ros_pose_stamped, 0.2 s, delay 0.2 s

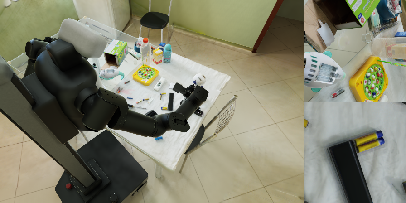R 513 -221 21, -10 29 -95, 94 35 1, 51. L 260 453 209, 74 -31 -60, -37 -93 2, 18. Camera -128 -625 1090, 42 44 -80, 73 -68 1
right_pose: {position: {x: 0.5129, y: -0.2213, z: 0.0208}, orientation: {x: -0.563, y: -0.811, z: -0.093, w: 0.128}}
right_gripper: {position: 0.0511}
left_pose: {position: {x: 0.2603, y: 0.4530, z: 0.2093}, orientation: {x: 0.879, y: -0.166, z: 0.438, w: 0.091}}
left_gripper: {position: 0.0183}

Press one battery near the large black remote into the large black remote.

right_pose: {position: {x: 0.5136, y: -0.2224, z: 0.0213}, orientation: {x: -0.561, y: -0.812, z: -0.092, w: 0.129}}
right_gripper: {position: 0.0000}
left_gripper: {position: 0.0182}
